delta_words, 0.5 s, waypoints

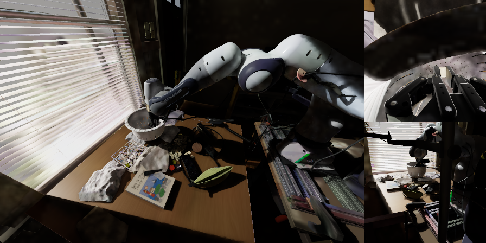R -183 539 588, -9 99 4, -26 2 -97, 17. Camera 601, 1 63 78, 100 -1 0

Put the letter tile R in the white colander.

R left 8 down 22 near 4 tipnear 1 cw 1 tipleft 1 close 17
